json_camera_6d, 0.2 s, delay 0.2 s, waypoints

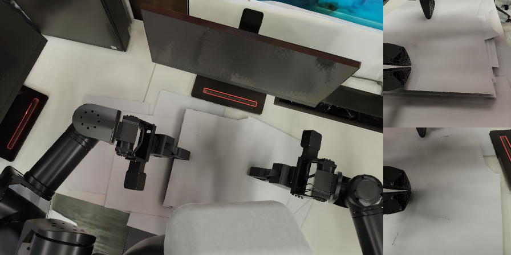R 174 136 1098, -55 2 83, 79 34 52, 0. L -13 89 1099, 56 30 77, -80 -5 60, 0. Camera 1129, 0 -21 -98
{"right": {"position": [0.174, 0.136, 1.098], "rotation": [0.272, -0.940, 0.207, 0.786, 0.341, 0.515], "gripper": 0.000}, "left": {"position": [-0.013, 0.089, 1.099], "rotation": [-0.218, 0.954, -0.206, -0.797, -0.053, 0.602], "gripper": 0.000}}

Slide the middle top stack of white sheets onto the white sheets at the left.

{"right": {"position": [0.173, 0.134, 1.099], "rotation": [0.271, -0.940, 0.209, 0.788, 0.341, 0.512], "gripper": 0.000}, "left": {"position": [-0.014, 0.089, 1.099], "rotation": [-0.219, 0.954, -0.206, -0.796, -0.053, 0.603], "gripper": 0.000}}
